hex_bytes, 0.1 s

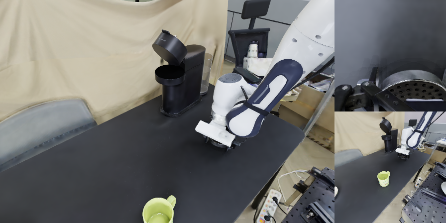R 211 657 574, 3 100 4, -81 0 58, 84. Camera 663, 0 63 78, 100 0 0

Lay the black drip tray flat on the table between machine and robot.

7F98077FD7F0807800000
